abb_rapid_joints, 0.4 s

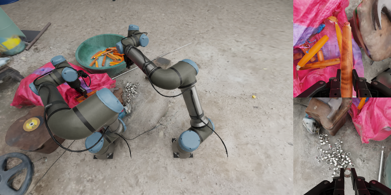R joints -54 -130 -49 -96 111 -102, 621 122 241, -29 26 -92, 68 73 0, 17. L joints -47 -79 -114 -88 91 75, 342 435 220, -14 -14 -98, -52 -83 19, 25. Camera -199 -45 1006, 55 1 -84, -1 -100 -2
T_ROB_R: MoveAbsJ [-53.6,-130.4,-48.6,-96.3,110.7,-102.1], vmax, fine, tool0;
T_ROB_R: g_MoveTo 16.8;
T_ROB_L: MoveAbsJ [-46.6,-79.0,-113.6,-88.3,91.2,75.5], vmax, fine, tool0;
T_ROB_L: g_MoveTo 24.8;

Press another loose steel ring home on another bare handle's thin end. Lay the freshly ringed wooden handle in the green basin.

T_ROB_R: MoveAbsJ [-58.2,-116.7,-64.4,-82.9,124.5,-78.5], vmax, fine, tool0;
T_ROB_R: g_MoveTo 0.0;
T_ROB_L: MoveAbsJ [-48.4,-80.8,-109.8,-88.4,70.4,100.2], vmax, fine, tool0;
T_ROB_L: g_MoveTo 0.3;
